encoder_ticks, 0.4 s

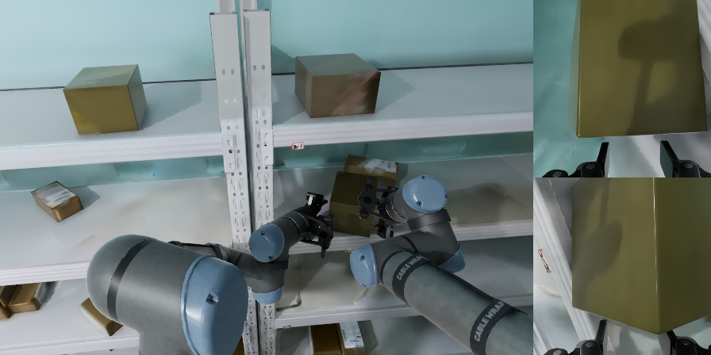R joints -70 -82 -121 -28 77 -63, 577 -289 58, 66 1 -75, 74 -20 64, 48. L joints -111 -112 -112 25 78 88, 612 -131 58, 80 -51 -32, -32 9 -94, 47. Camera -181 -5 696, 83 4 -55, 3 -100 -2
1255,1119,670,1731,2929,1329,48,786,773,778,2331,2941,3046,47

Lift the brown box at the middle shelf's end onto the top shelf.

1243,1088,698,1739,2936,1320,47,782,751,814,2318,2944,3044,46
